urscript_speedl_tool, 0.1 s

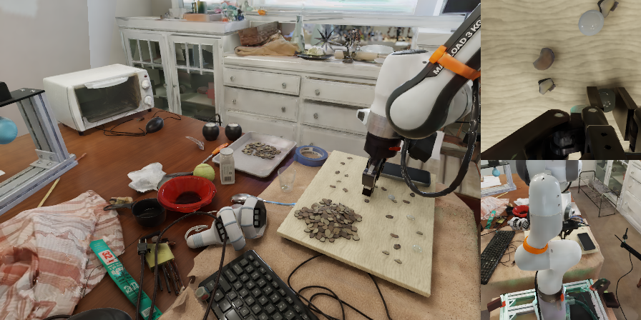R 336 448 602, 0 100 1, -60 1 -80, 17. Camera 501, 0 51 86, 100 0 0

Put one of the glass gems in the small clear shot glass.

speedl(in_tool([0.010, -0.009, -0.010, -0.01, 0.08, 0.00]), a=5)
rq_move(254)
